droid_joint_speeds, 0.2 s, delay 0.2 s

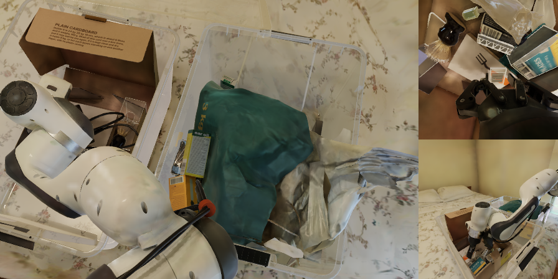R joints 31 61 25 -72 -33 141 25, 538 606 -16, 18 18 -97, -65 76 1, 59. Camera 267 132 958, 32 8 -94, 25 -97 0

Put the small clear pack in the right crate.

[0.00, 0.08, 0.01, 0.07, 0.02, 0.01, -0.03, 0.33]
